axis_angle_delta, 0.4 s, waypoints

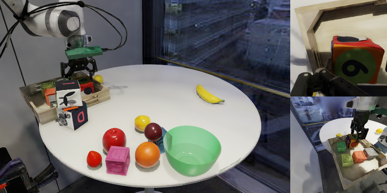R 534 292 69, -3 1 -100, -98 22 3, 88. Camera 185 -490 448, 60 64 -48, 72 -69 0

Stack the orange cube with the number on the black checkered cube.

position: 0.7 0.4 -0.7; rotation: -0.09 -0.67 0.73 1.7
